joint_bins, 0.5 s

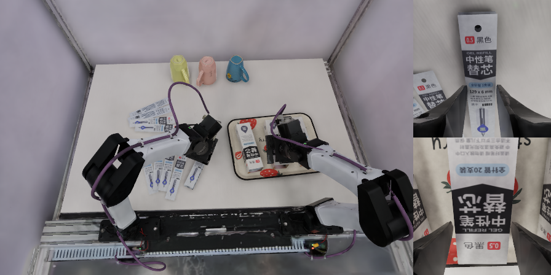R joints 19 74 32 -20 9 15, 242 -234 36, 48 2 -88, 4 -100 0, 73. L joints -46 102 62 -31 -7 -20, 245 60 36, 29 -15 -95, -43 -90 0, 34. Camera -115 39 907, 46 0 -89, -3 -100 -1

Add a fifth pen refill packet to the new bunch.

128 128 128 129 128 128 223 128 128 128 128 128 129 184
